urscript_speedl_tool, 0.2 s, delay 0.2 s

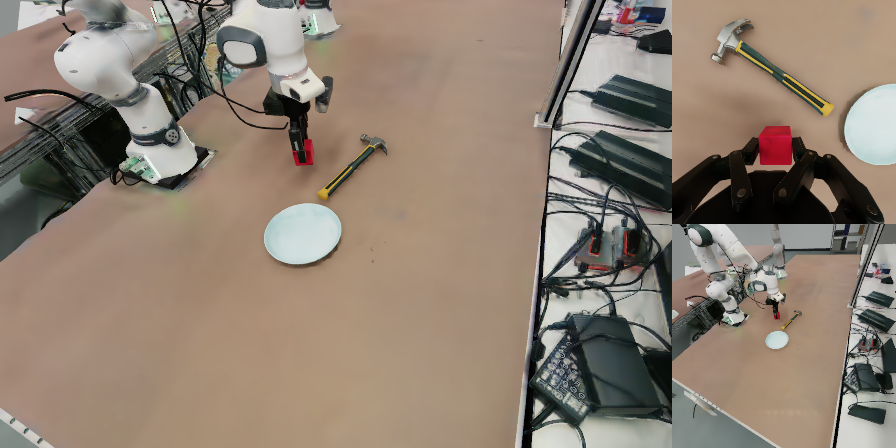R -147 571 773, -1 100 1, -4 1 -100, 50. Camera 646, -8 75 66, 99 11 0

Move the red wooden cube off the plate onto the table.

speedl(in_tool([-0.007, -0.052, 0.044, 0.00, 0.03, 0.09]), a=5)
rq_move(215)
